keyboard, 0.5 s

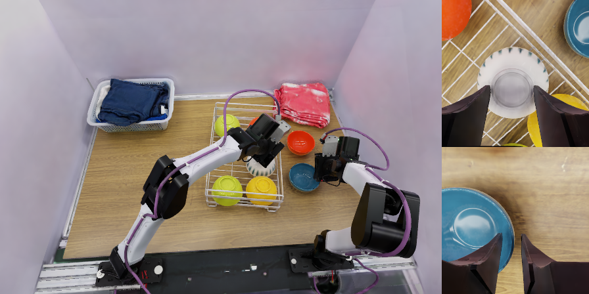R 372 853 446, -6 84 54, 100 2 8, 24. L 156 780 490, 49 76 43, 65 1 -76, 55. Camera 896, 0 83 56, 100 0 0

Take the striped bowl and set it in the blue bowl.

R> a10 r55 w3 j6 L> a11 r37 w12 x41
